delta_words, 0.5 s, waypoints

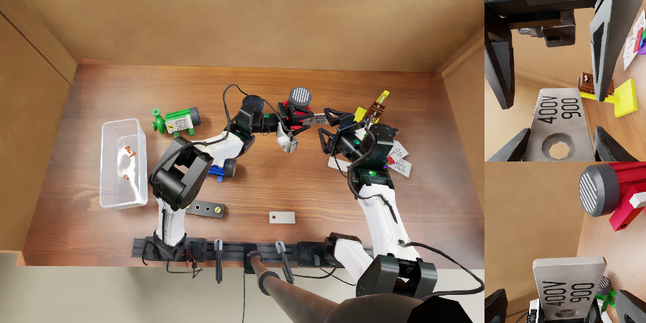R 236 683 390, -43 31 85, 1 94 -33, 73. L 190 690 399, 100 3 9, -1 96 -28, 40. Camera 930, -1 93 36, 100 1 0

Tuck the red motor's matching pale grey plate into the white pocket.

R open 1 L left 1 up 2 near 2 tipaway 2 close 10
